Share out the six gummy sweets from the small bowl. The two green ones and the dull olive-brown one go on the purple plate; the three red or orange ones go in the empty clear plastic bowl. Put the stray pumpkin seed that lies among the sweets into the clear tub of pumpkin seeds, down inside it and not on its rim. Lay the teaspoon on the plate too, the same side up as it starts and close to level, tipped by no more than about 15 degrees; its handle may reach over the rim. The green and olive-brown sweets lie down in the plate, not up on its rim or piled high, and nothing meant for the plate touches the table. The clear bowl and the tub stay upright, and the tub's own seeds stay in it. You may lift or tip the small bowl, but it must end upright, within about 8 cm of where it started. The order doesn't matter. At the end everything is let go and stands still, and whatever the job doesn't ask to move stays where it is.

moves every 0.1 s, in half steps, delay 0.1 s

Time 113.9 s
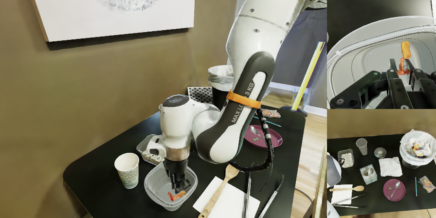C528 R512629349500600499550499413019e588477347

R502496498
R502496498
R502496498
R502496498
hold
hold
hold
R502496500
R502496502
R502496500
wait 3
R504486500
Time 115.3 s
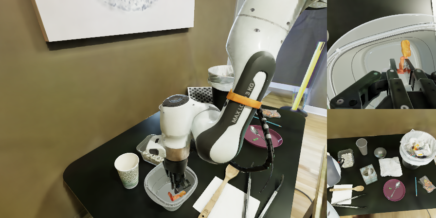C528 R511629349500600499550499414019e588476347

R504472500
R506432501
R508396499
R514368499
R520352500
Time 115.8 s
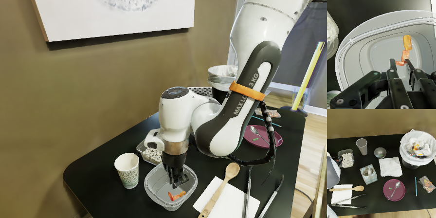C528 R510621350498600501550501413019e592472346

R532362540496504496500
R544378577499506494500
R555408624499510494500
R561434651500514496500
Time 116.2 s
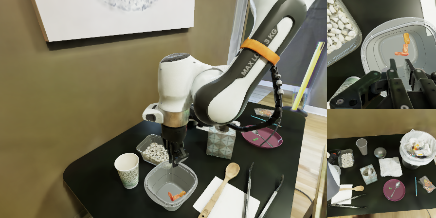C528 R512598360499600503546503411019e604461344

R561460667500516496509
R560476671500516496509
R556488671500516496507
R548492670498516498500
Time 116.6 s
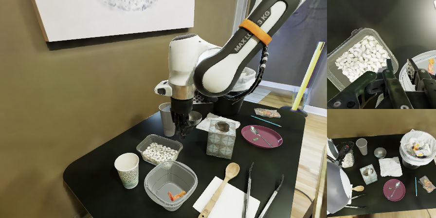C528 R520593384500600506537506407028e610458347

R540496673500516498500
R536502677500516498500
R532514678498516498500
R529524682498514498500
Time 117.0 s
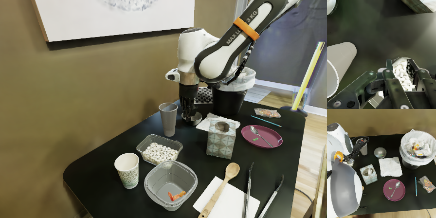C528 R529590414500599511526510404028e612460354

R527536684498514498500
R525546686498514498500
R523562683498514500500
R519576681500514500500
